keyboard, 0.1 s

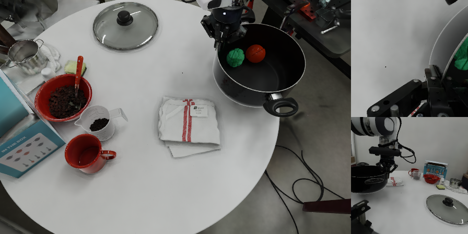R 129 536 505, 0 100 1, 91 1 -41, 4. Camera 661, 0 89 45, 100 0 0

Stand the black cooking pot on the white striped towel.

> x4
